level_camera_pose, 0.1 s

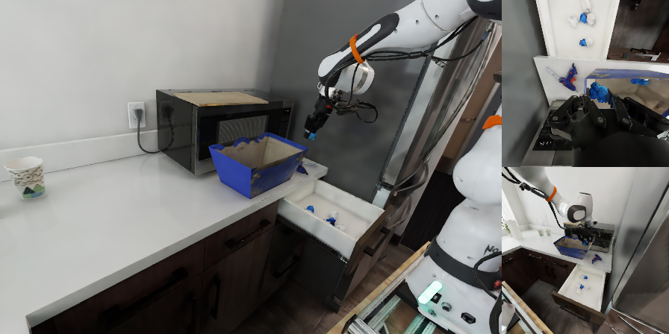R 280 279 969, -19 97 16, -68 -1 -73, 42. Camera 496, 5 43 90, 99 -13 0
R570570492481597516432499427042

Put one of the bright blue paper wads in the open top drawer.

R586575487481597518431500427002
